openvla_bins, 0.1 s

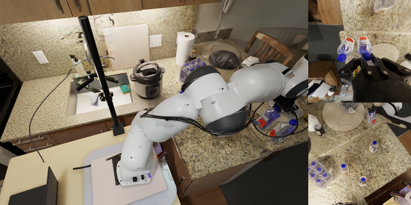R 667 31 832, 23 57 79, -30 -73 61, 31. Camera 827, 0 -65 -76

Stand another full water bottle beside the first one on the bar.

128 128 128 128 128 128 0
